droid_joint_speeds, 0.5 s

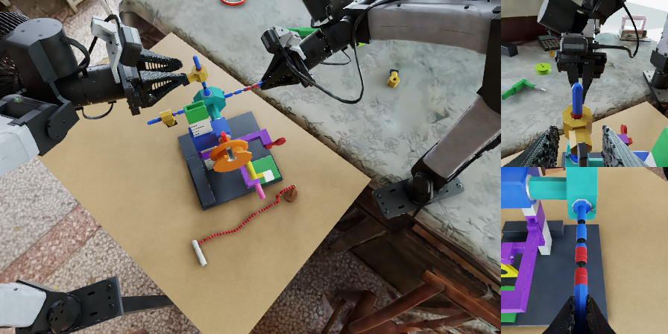R joints 22 96 64 -29 -56 -54, 295 -131 163, -4 87 -49, 100 3 -2, 8. L joints -35 92 66 9 51 12, 288 34 278, 3 -98 -19, -100 -3 3, 31. Camera -83 15 709, 36 -10 -93, -32 -95 -2

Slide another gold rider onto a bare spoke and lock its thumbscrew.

[0.00, 0.00, 0.00, 0.00, 0.00, 0.00, 0.95, -0.07, 0.07, 0.04, 0.04, -0.06, -0.02, 0.68]
